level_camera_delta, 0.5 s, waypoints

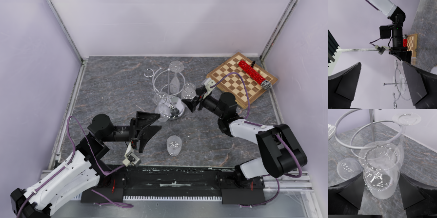R 94 766 510, -76 3 64, 65 1 76, 68. L -41 641 306, 100 0 0, 0 100 1, 90. Camera 952, -2 87 50, 100 3 0

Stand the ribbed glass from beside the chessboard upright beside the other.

R504492502502502501488
